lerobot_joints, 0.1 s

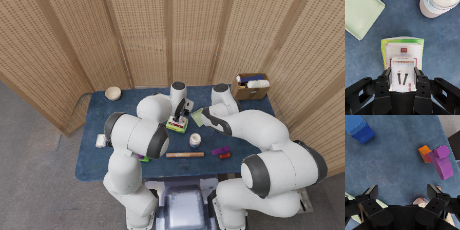R joints 6 -14 4 -149 -11 129 81, 397 -214 204, -6 -17 -98, -94 34 0, 85. L joints -36 12 12 -130 -4 142 44, 491 35 135, 1 0 -100, -94 34 0, 35. Camera -141 46 1211, 52 2 -86, 0 -100 -2
{"right_j1.pos": 5.9, "right_j2.pos": -14.1, "right_j3.pos": 3.6, "right_j4.pos": -148.9, "right_j5.pos": -10.6, "right_j6.pos": 129.2, "right_j7.pos": 81.1, "right_grip.pos": 100, "left_j1.pos": -35.7, "left_j2.pos": 12.2, "left_j3.pos": 11.7, "left_j4.pos": -130.3, "left_j5.pos": -3.9, "left_j6.pos": 142.4, "left_j7.pos": 44.2, "left_grip.pos": 42}

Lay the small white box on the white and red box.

{"right_j1.pos": 5.9, "right_j2.pos": -14.1, "right_j3.pos": 3.6, "right_j4.pos": -148.9, "right_j5.pos": -10.6, "right_j6.pos": 129.2, "right_j7.pos": 81.1, "right_grip.pos": 100, "left_j1.pos": -35.6, "left_j2.pos": 12.2, "left_j3.pos": 11.7, "left_j4.pos": -130.3, "left_j5.pos": -3.9, "left_j6.pos": 142.4, "left_j7.pos": 44.2, "left_grip.pos": 45}
